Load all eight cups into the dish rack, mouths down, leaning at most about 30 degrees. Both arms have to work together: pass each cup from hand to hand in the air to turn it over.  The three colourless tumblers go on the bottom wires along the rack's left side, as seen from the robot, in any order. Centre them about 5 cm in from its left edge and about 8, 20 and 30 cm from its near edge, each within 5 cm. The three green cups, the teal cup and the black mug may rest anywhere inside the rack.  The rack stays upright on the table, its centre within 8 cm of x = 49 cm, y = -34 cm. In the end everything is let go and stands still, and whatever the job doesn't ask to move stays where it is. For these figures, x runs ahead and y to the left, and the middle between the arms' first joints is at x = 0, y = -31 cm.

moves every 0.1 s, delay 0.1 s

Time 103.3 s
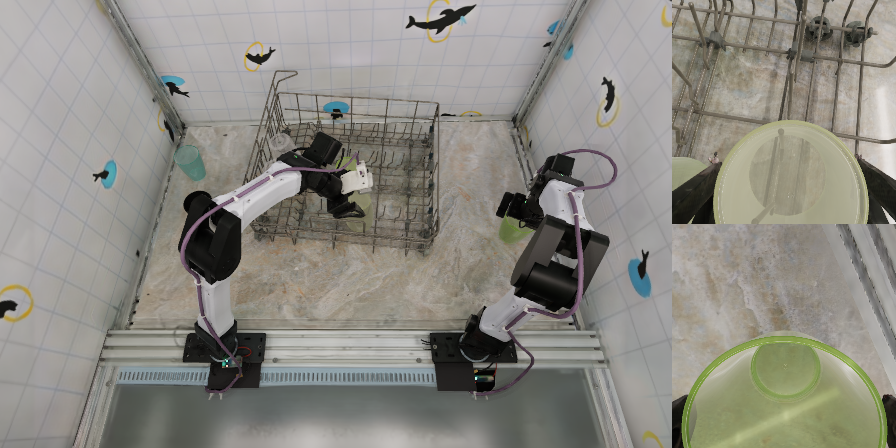C561 R616721366511597524589501454089 L509707379566575503504500400065

R500500500500500500460 L499499500500500501516
R500500500500500500460
R500500500500500500460
hold
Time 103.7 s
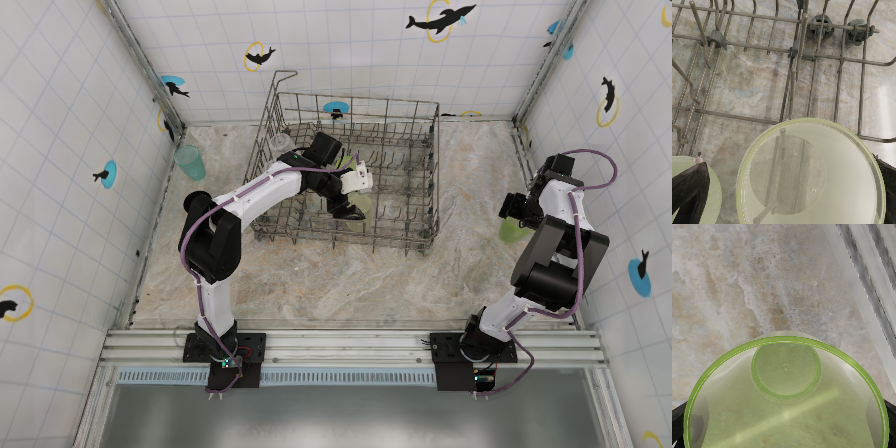C561 R616721366511597524589501454082 L508707379565576503504501400081

R500493500 L498492499
R500487500 L496485498
R497477496498500502490 L493478496
R495468494498501503490 L489473494499501500500
R481446493500501511490 L486471493498500500500
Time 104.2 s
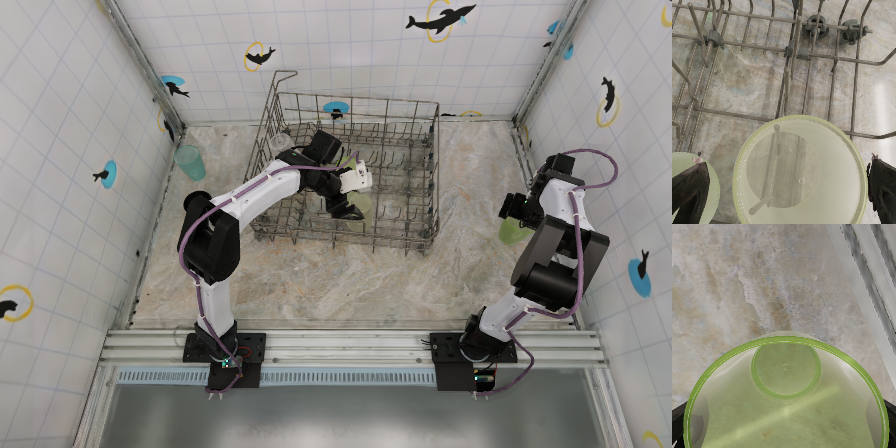C561 R615720366510597522589501454082 L507705378564577502504500400081

R466431491502501519490 L486471492497500500500
R442418497509502531490 L484476490492497497500
R423415502514504540490 L483480490488494495500
R413422507517503544490 L489469493481488483500
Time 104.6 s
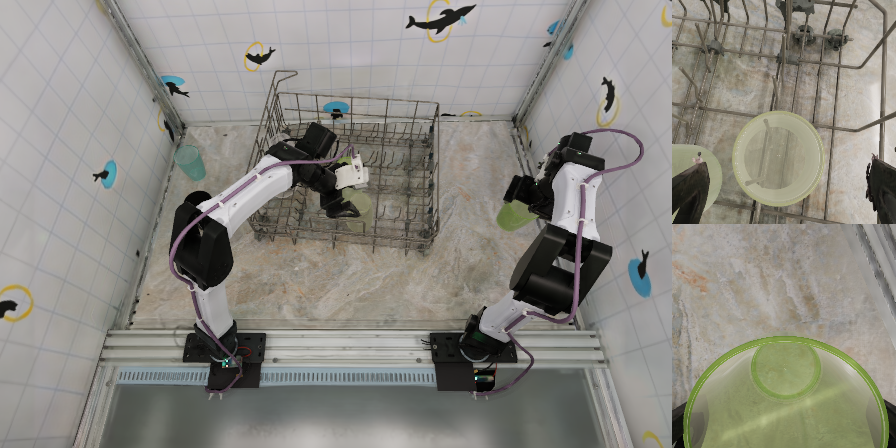C561 R608701367496596528586518453082 L504696375564577502504499400081

R411426512518503545490 L498458496475483473500
R412435514517503545490 L499452497468479466515
R413440515516503545490 L501447500465476463515
R412436517518501546490 L499449502465477464508
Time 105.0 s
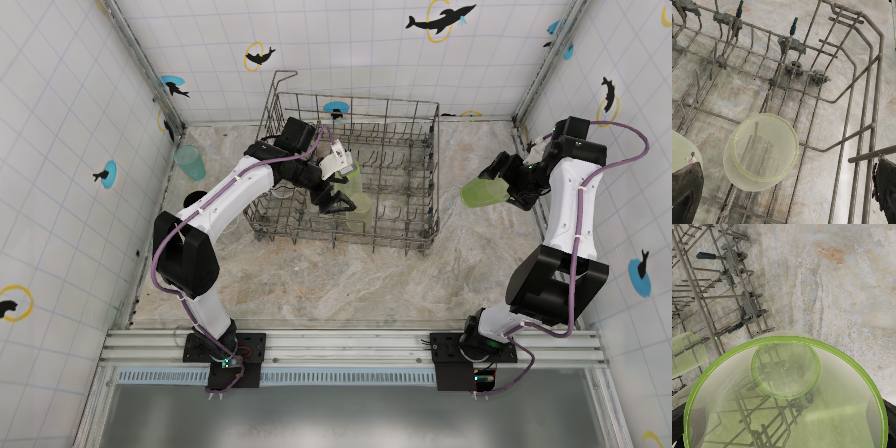C561 R582685372462582542571556456082 L501686373578562501519477405091

R413432521521500546490 L498449504466478465500
R418431522523499544490 L497452506469480468500
R423430522524498542490 L495454508470481470500
R435435520524499537490 L494457511472481471500
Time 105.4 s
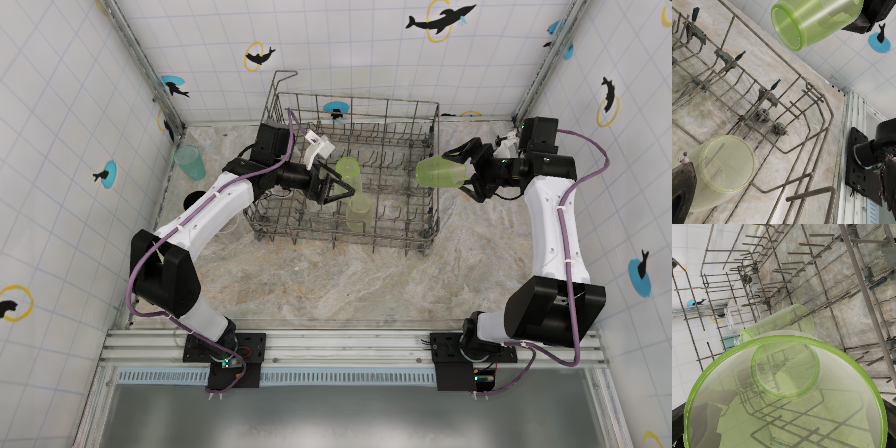C561 R555673376435555553542584465082 L499675372592539506530442424095

R444439518523500533490 L492459514474480472500
R452444516522500531490 L494460513474480472500
R455446513522500530490 L496460513474481471500
R460449510521500528490 L495462517472479469500
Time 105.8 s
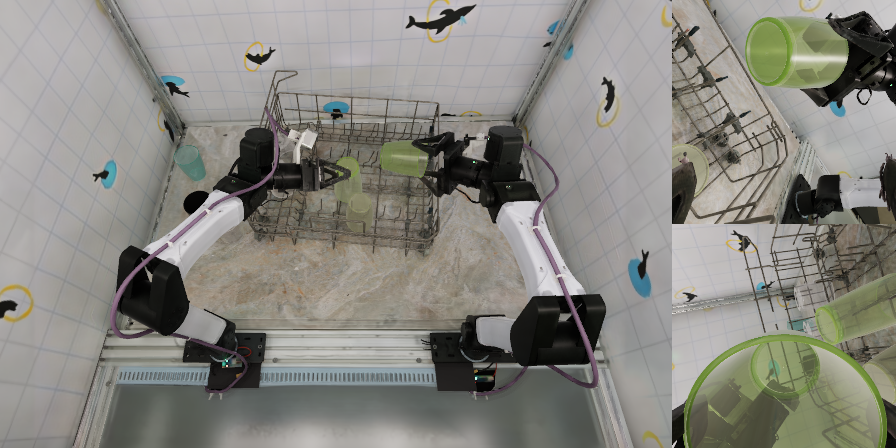C561 R534667379422527557514596474082 L498667372597520517526417450095

R464451507520501526490 L495464519470477468500
R474461505516501518490 L495471522469475468500
R482475504511500511490 L497475521469476469500
R493485504507500505490 L500485513479485478500
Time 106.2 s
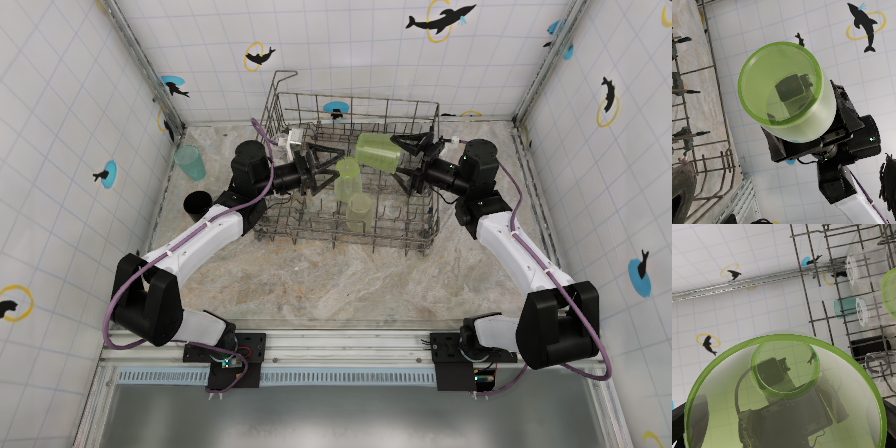C561 R521662379416506555495598482082 L498661375594505533511402483095

R498492503504500501490 L501494505488493488500
R500493504504501500490 L500496503495497494500
R500493504505501500490 L500496502499498496500
R500493504505501500490 L499495502500498496500
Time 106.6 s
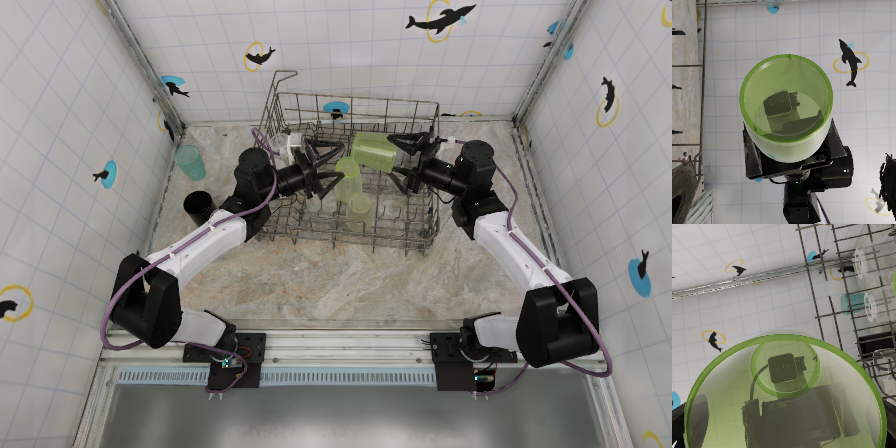C561 R519661379416504554493598482082 L499660376592501540502400499095

R501493504505501500490 L499495502501498497500
R501493504505501500490 L498496503501498497500
R501493504505501500490 L498496503502498497500
R501493504505501500490 L499496502502498497500
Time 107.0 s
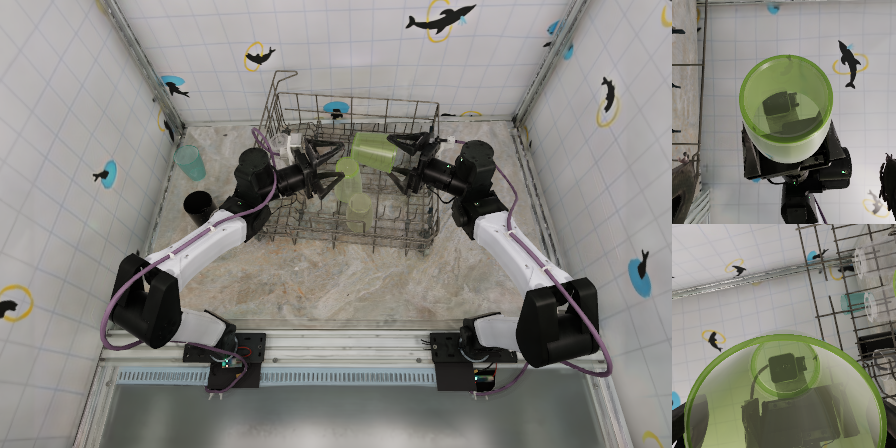C561 R519661379416504554493598482082 L499660376592501540501400500095

R501492503505501500490 L499496502502499498500
R501491502505501500490 L500497501
R501492502504501500490 L500498501
R501494502
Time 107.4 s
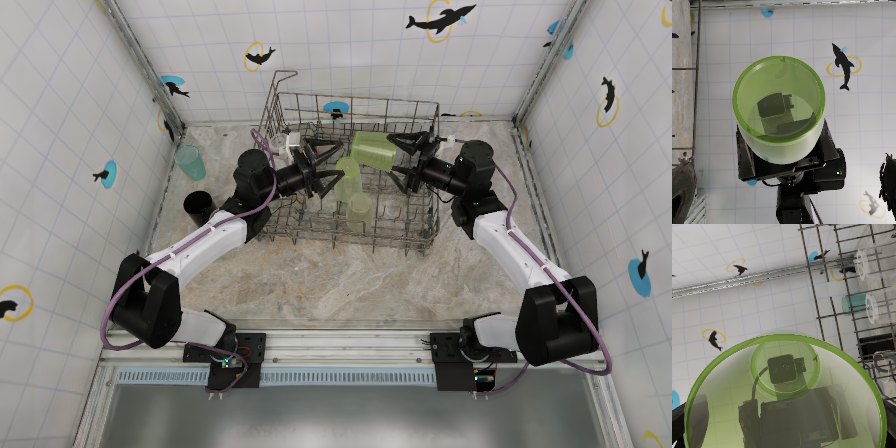C561 R519661379416503554493598484082 L499658376591498541499400499095

R501495501
R501496501 L500502501
R500496501 L500502501
R500497501 L500502501
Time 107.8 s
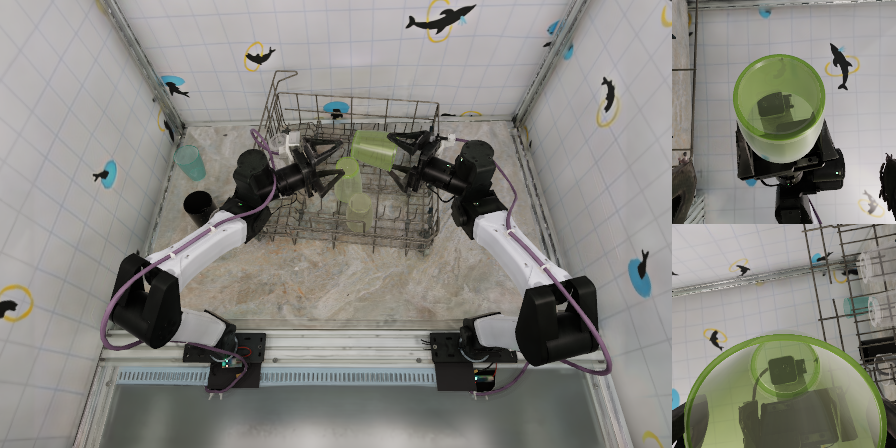C561 R519660380416503554493599485082 L499658376591498541498400498095

R500497500 L500502501
R500497500 L500502501
R500497500 L500502501
L500502500
L500502500
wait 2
